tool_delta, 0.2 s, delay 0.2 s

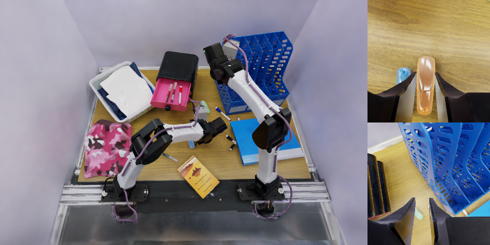R 177 691 653, 32 54 78, 92 0 -38, 20. L 63 930 469, -17 70 69, 98 4 20, 26. Camera 962, 0 87 49, 100 0 0

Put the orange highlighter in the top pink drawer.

R500500500500500500499 L514507485496502496489
